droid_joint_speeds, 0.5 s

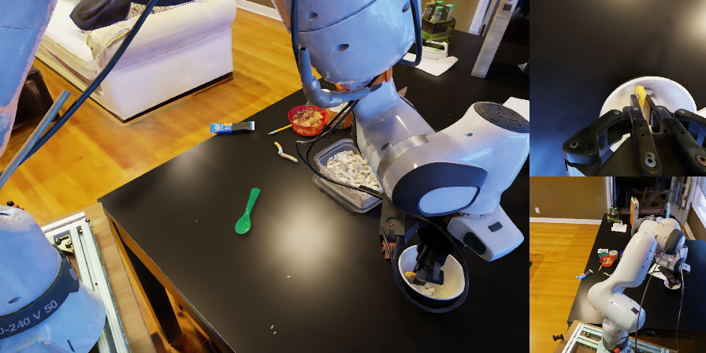R joints -23 39 2 -110 0 149 27, 573 -225 54, -1 1 -100, 75 66 0, 11. Camera 149 -391 623, 38 64 -67, 85 -52 -1

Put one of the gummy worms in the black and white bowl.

[0.01, 0.00, -0.01, 0.00, 0.02, 0.00, -0.01, 1.00]
